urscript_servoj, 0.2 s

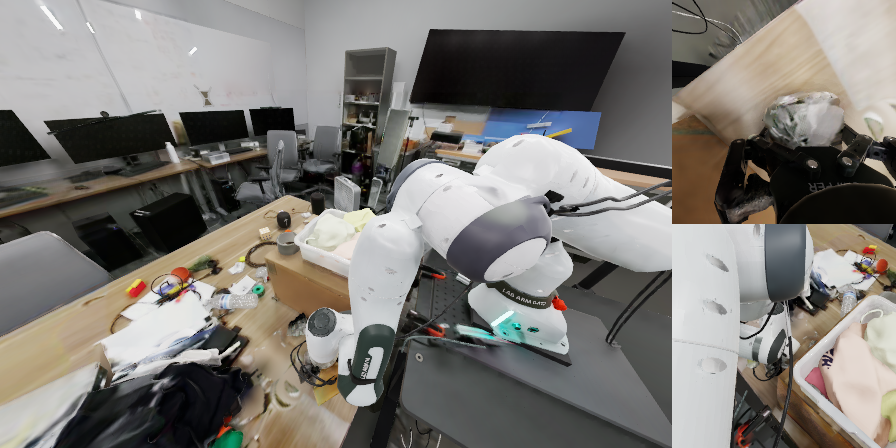R joints 44 67 -3 -109 14 175 64, 405 319 1, 1 0 -100, 57 82 0, 100. Camera 272 515 789, 39 -72 -58, -87 -49 2
servoj([0.7599, 1.1715, -0.0483, -1.9073, 0.2497, 3.0588, 1.1116])
rq_move(2)

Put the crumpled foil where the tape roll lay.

servoj([0.7603, 1.1609, -0.0480, -1.9193, 0.2501, 3.0570, 1.1088])
rq_move(0)
